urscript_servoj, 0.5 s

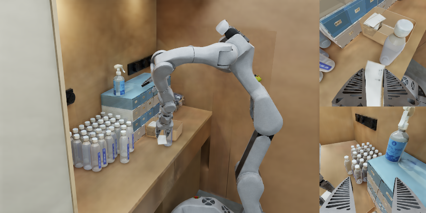R joints -78 -51 35 -132 38 -50 41, 484 -259 369, 63 52 -57, 67 -74 6, 116. L joints -45 22 146 -114 -92 3 20, 363 -75 112, 17 -51 -85, -94 -33 0, 53. Camera 124 1776 991, 13 -93 -34, -99 -14 0
servoj([-1.3564, -0.8968, 0.6042, -2.3120, 0.6552, -0.8775, 0.7144]) # right
rq_move(9) # right
servoj([-0.7779, 0.3784, 2.5428, -1.9963, -1.6032, 0.0527, 0.3432]) # left
rq_move(143) # left

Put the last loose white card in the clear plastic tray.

servoj([-1.1847, -0.8046, 0.5211, -2.2984, 0.6920, -0.9353, 0.5894]) # right
rq_move(8) # right
servoj([-0.7898, 0.4011, 2.4991, -1.8978, -1.5656, 0.0361, 0.2181]) # left
rq_move(154) # left
